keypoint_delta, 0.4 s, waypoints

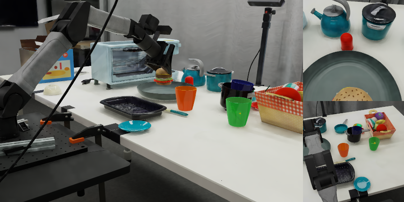R 48 219 1292, 58 57 59, 72 0 -70, 59. Camera 328, 0 26 97, 100 0 0

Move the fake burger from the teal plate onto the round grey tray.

R495516510524504470466504529
